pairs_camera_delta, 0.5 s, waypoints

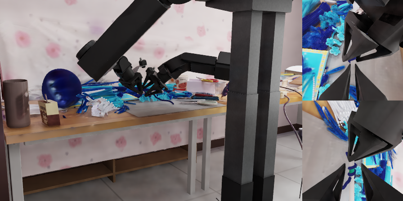R -28 -41 1433, -76 61 23, -43 -73 52, 39. L -50 -39 1416, 49 71 51, 59 16 -79, 10. Camera 296, 0 -98 -19

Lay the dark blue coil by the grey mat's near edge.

R: position x=+5 y=+2 z=+4 rotation rx=+0.4 ry=+1.2 rz=-0.3 grip=-11 | L: position x=+0 y=+0 z=+0 rotation rx=+0.0 ry=-0.1 rz=-0.1 grip=-10
